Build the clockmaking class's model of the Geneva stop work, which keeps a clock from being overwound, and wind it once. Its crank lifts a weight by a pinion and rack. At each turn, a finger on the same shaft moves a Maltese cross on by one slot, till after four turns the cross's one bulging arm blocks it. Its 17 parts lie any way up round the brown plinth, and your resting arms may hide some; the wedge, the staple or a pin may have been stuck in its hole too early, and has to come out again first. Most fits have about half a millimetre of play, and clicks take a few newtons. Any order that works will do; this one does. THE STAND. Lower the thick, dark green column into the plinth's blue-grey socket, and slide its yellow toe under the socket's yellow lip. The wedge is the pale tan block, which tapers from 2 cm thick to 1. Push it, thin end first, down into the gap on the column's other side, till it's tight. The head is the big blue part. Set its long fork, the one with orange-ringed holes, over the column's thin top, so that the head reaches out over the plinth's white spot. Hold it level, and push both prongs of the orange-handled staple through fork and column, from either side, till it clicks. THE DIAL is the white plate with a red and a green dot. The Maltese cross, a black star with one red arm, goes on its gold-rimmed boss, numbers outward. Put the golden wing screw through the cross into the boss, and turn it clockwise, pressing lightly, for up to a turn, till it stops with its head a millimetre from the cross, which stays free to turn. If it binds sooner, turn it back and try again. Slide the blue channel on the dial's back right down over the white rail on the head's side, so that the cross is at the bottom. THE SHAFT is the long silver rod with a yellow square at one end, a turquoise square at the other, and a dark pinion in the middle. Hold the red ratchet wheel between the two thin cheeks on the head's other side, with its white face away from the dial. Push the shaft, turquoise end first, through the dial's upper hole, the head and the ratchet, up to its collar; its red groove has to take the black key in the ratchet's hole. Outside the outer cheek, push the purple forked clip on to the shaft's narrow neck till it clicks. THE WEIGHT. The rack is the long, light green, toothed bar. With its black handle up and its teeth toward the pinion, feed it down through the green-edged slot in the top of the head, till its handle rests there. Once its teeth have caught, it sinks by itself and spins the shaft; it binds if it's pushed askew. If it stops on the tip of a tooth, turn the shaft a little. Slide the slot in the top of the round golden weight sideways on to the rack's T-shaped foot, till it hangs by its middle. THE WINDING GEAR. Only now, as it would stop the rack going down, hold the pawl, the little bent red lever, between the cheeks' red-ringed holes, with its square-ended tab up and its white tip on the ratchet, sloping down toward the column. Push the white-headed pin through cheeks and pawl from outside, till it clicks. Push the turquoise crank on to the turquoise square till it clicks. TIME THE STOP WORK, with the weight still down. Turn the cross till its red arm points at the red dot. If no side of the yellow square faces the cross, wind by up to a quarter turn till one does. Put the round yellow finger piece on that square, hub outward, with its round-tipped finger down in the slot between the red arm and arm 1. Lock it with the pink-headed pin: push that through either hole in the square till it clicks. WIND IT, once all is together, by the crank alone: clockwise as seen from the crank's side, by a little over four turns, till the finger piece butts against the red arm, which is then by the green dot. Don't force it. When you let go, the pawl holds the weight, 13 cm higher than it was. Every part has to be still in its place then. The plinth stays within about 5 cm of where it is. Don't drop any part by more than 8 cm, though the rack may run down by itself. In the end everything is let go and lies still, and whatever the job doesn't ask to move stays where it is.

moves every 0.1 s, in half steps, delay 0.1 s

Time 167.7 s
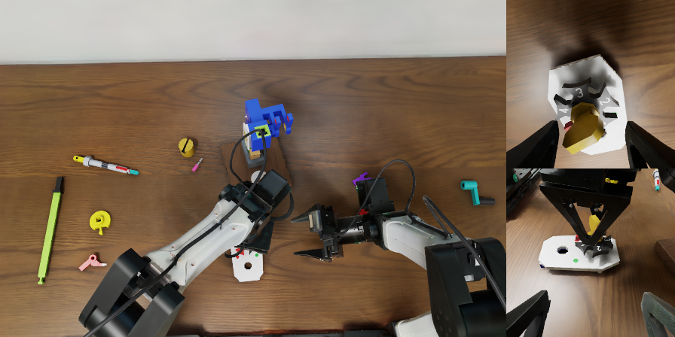C568 R524717295409540494494501600069 L499723293500600500600500491049

L484506500500388503500
L484508500498424504500
L484508500498454504500
L484508500499476506500
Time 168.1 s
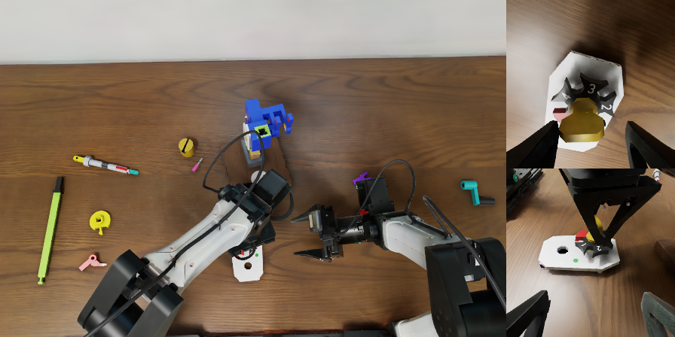C568 R524717295409540494494501600069 L499722293501600500592499540049

L484508500499486506500
L484508500499492506500
L484508500499494506500
L486508499
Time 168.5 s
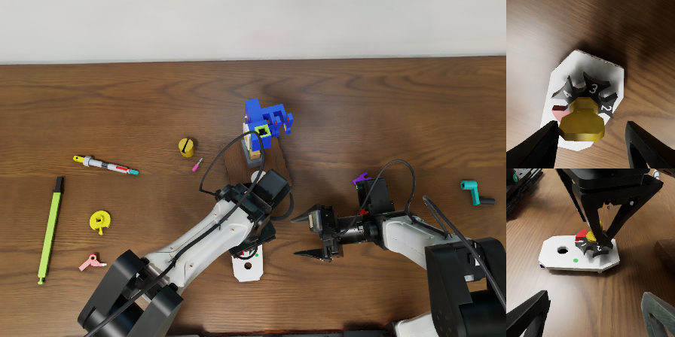C568 R524717295409540494494501600069 L499722292501600500589499547049

L486508499
L487508497
L490508498
L493506498
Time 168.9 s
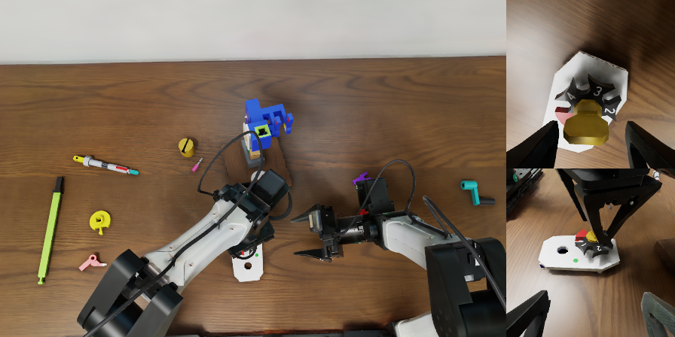C568 R524717295409540494494501600069 L498723292500600500588500548049

L494504499
hold
hold
hold
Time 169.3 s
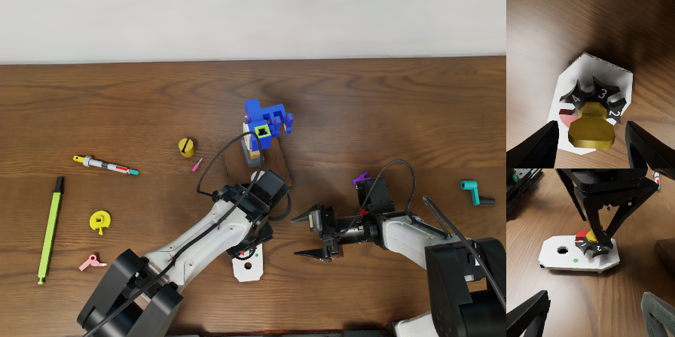C568 R524717295409540494494501600069 L498723292499600500588501548049

hold
L500502500500502500460
L500502500500502500460
L500500500500500500472
L500502500500500500472
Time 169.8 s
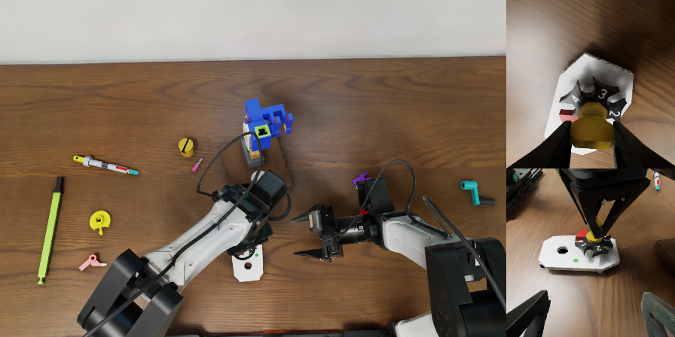C568 R524717295409540494494501600069 L498723292499600500588501548029

L500502500500500500472
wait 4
L500502500500520500490
L500502500500538500490
L500502500500560500490
